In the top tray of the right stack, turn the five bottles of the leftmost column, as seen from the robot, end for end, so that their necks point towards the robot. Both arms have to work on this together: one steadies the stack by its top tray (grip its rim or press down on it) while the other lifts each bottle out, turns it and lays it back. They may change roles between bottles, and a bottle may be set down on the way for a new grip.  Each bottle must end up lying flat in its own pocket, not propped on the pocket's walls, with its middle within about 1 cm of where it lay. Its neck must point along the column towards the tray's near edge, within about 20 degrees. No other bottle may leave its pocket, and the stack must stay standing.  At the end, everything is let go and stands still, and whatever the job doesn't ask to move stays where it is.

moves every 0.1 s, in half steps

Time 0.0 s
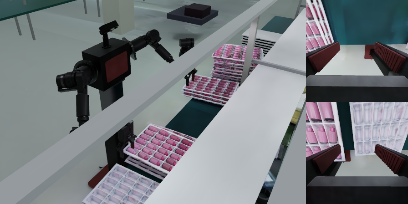C535 R466795534500600500444500417087e414763538 L579791729503600497445499416088e560764774

R505500509500500500490 L499500488498504499483
R508502515498502499490 L497500474499506497484
R519502535497502496485 L493498444498512495476e518480495
R526500552496502494492e510500507 L488498417494520493489e523474489
R534500569496500494487e515498509 L484498398493528492479
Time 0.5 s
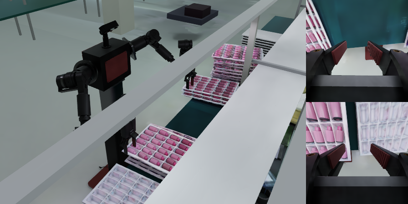C535 R469795542502600499443500418069e416763540 L578791719505600496438500422057e563761773

R539502578494496493492 L483498381491530491486
R544502585494498493487 L478496373491530491478
R544502585497500492493 L477496374491530491487
R544504585497500492487e530496525 L477498374489530490478
R543508587495500491492e526484510 L475502374488530492488
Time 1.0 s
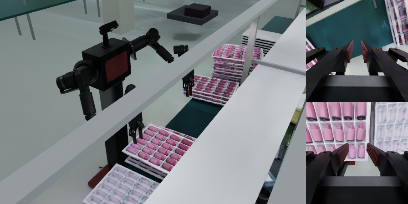C535 R481795566509599494443500418047e426764550 L572792684510598484417500445018e563758755

R542512586494496493486 L474508375490530493478
R541514583494496493492e534500540 L474512377489530495487
R541514588494500493495 L474514377489530495495
R541514588494500493500 L474516377489530495500
R542514588497498492500 L474518377486530496500
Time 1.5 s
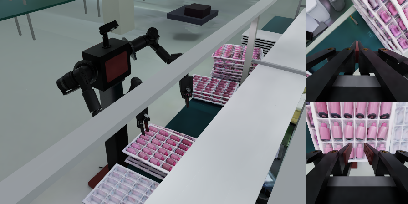C535 R492798588516598489445499416035e435763560 L566796652508596472404500471000e561755742

R542516590497498492500e534492545 L474518377486530498500
R540516589494500493500e533488547 L473518379487530499500
R541514588494498493500 L473516379487528499500
R536512579496500494500 L473516379487528499500
R529512569496500494500 L473518379489530499500
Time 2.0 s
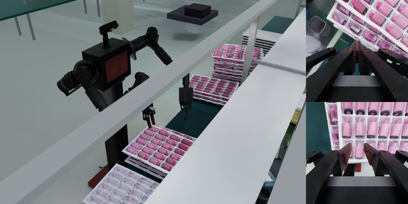C535 R502802610522596485446499416035e442761572 L560802621500592460400500500000e556752729

R520508547 L473516379488530501500
R513506528 L471516378488528503500
R506504511 L475512393488524501500
R501502503 L480512411490520502500
Re502494486 L483506437495514502500
